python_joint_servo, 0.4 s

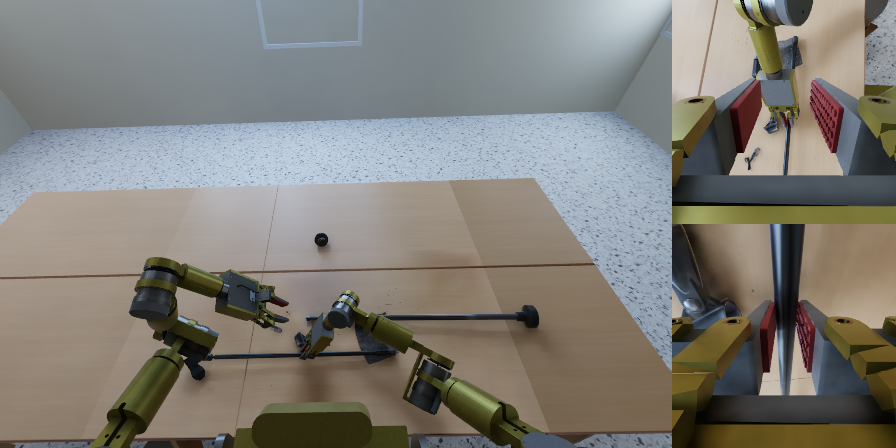R joints -47 112 -150 59 45 -75 -28, 436 106 37, -9 48 -87, -100 -2 9, 15. L joints -161 -95 119 -118 -72 125 -8, 384 122 426, 18 -53 -82, -98 -9 -16, 37. Camera -71 -44 1213, 70 2 -71, -1 -100 -3
right.servo_j([-0.824, 1.960, -2.611, 1.027, 0.782, -1.316, -0.489])
right.gripper.move(0.015)
left.servo_j([-2.803, -1.660, 2.085, -2.059, -1.251, 2.179, -0.135])
left.gripper.move(0.037)

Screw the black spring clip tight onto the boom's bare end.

right.servo_j([-0.826, 1.960, -2.612, 1.023, 0.780, -1.312, -0.490])
right.gripper.move(0.000)
left.gripper.move(0.038)
